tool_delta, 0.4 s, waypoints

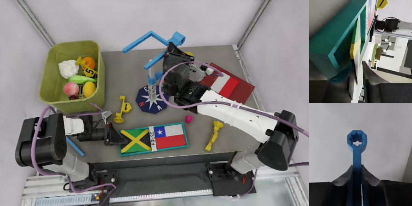R 63 448 459, 26 6 96, -7 100 -4, 14. L -147 762 186, 95 30 13, 30 -95 2, 14. Camera 816, -1 89 45, 100 1 0

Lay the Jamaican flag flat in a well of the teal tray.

R501502499499500492486 L487508472500496493499
